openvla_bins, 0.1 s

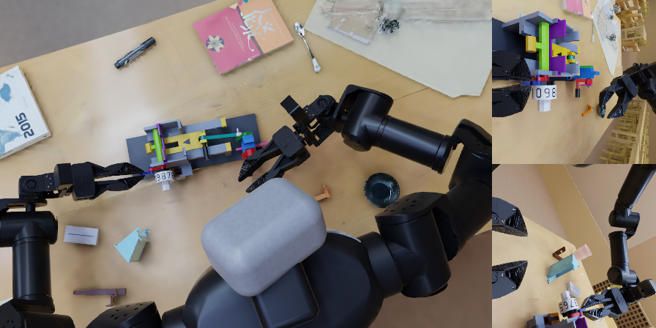R 1 46 1258, -76 64 9, -48 -66 58, 33. L -260 26 1303, 90 -12 43, 20 97 -16, 6. Camera 1403, 0 -16 -99

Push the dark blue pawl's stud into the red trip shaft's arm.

128 128 128 128 128 128 93 128 129 128 128 128 129 0
